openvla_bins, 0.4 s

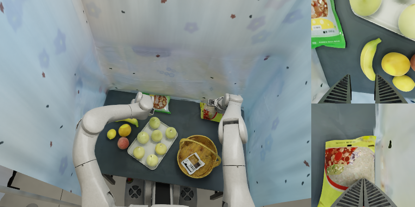R 413 30 1486, 3 14 99, 14 -98 13, 0. L -156 58 1367, -31 21 93, -24 93 -29, 51. Camera 1374, 1 -48 -87

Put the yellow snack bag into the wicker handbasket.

125 150 116 108 125 130 0 128 128 128 128 128 128 109
